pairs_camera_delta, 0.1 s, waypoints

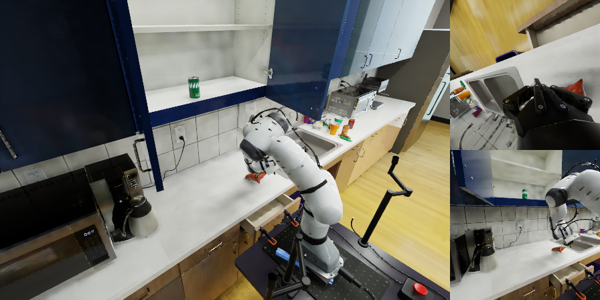R 336 155 1464, 38 60 70, -85 53 1, 0. Camera 994, 0 -86 -52

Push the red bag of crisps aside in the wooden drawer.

position x=-14 y=-19 z=+15 rotation rx=+2.8 ry=+0.1 rz=-1.7 grip=+1
